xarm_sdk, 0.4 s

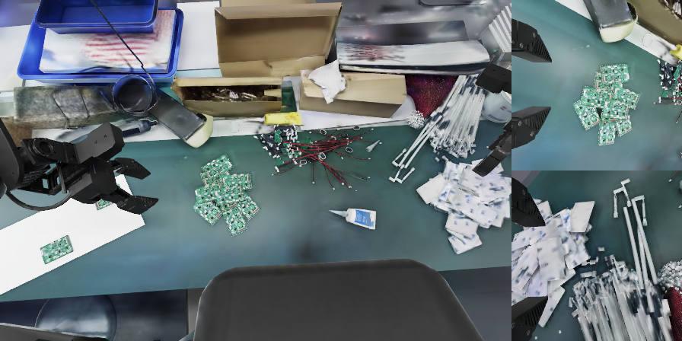R 310 -525 78, -35 5 -94, 60 -76 -26, 91. L 293 260 103, 2 -39 -92, -94 -32 11, 62. Camera 140 29 777, 26 -2 -97, -6 -100 0
right.set_servo_cartesian([310.3, -524.8, 77.6, -164.4, 13.7, 42.3])
right.set_gripper_position(716)
left.set_servo_cartesian([293.5, 259.6, 103.1, 172.9, -21.8, -68.3])
left.set_gripper_position(491)

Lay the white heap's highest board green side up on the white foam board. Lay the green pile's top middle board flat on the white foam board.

right.set_servo_cartesian([310.3, -524.5, 77.4, -164.4, 13.7, 42.2])
right.set_gripper_position(719)
left.set_servo_cartesian([284.3, 140.4, 97.4, 176.3, -7.3, -79.0])
left.set_gripper_position(499)
